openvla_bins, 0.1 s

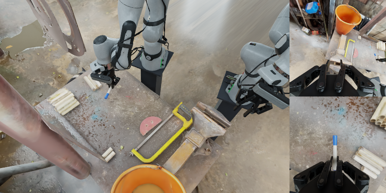R -208 -65 1275, 3 61 79, -94 -25 23, 18. L 392 60 831, -40 67 63, -84 -54 5, 43. Camera 1100, 0 -53 -85

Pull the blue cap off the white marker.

136 136 108 119 106 93 1 109 126 137 136 122 135 124
